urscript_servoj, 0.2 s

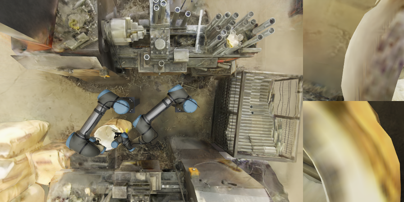R joints -320 -186 -33 -49 90 -226, -430 440 532, 0 0 -100, -7 -100 0, 54. L joints -303 -169 -77 -22 90 -233, -493 764 546, 0 1 -100, 34 -94 0, 40. Camera 84 42 2112, -4 -1 -100, -2 -100 1
servoj([-5.5840, -3.2522, -0.5759, -0.8621, 1.5745, -3.9446]) # right
rq_move(98) # right
servoj([-5.2918, -2.9511, -1.3484, -0.3815, 1.5743, -4.0683]) # left
rq_move(139) # left

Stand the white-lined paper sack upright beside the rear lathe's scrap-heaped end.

servoj([-5.5851, -3.2572, -0.5708, -0.8629, 1.5749, -3.9458]) # right
rq_move(213) # right
servoj([-5.2907, -2.9569, -1.3473, -0.3847, 1.5765, -4.0685]) # left
rq_move(254) # left
